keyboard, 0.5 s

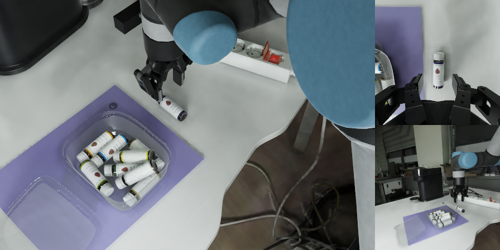R -37 734 592, 0 100 -1, 70 1 72, 47. Camera 812, 0 83 56, 100 0 0

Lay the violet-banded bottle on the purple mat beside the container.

-
